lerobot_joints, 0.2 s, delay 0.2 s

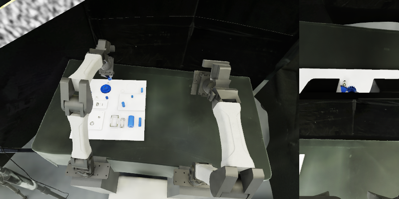R joints 1 73 72 -40 0 1, 343 -245 242, 76 1 -65, 0 -100 -1, 73. L joints -2 126 109 -47 -3 -5, 495 234 86, 45 4 -89, 6 -100 -1, 12. Camera -118 -25 899, 51 2 -86, 7 -100 3
{"right_j1.pos": 0.6, "right_j2.pos": 72.9, "right_j3.pos": 72.4, "right_j4.pos": -40.3, "right_j5.pos": 0.3, "right_j6.pos": 1.1, "right_grip.pos": 99, "left_j1.pos": -2.4, "left_j2.pos": 126.0, "left_j3.pos": 109.0, "left_j4.pos": -46.9, "left_j5.pos": -3.2, "left_j6.pos": -5.3, "left_grip.pos": 16}

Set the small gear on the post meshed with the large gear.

{"right_j1.pos": 0.6, "right_j2.pos": 72.9, "right_j3.pos": 72.4, "right_j4.pos": -40.3, "right_j5.pos": 0.3, "right_j6.pos": 1.1, "right_grip.pos": 99, "left_j1.pos": -0.9, "left_j2.pos": 127.8, "left_j3.pos": 106.1, "left_j4.pos": -43.8, "left_j5.pos": -2.8, "left_j6.pos": -5.7, "left_grip.pos": 0}
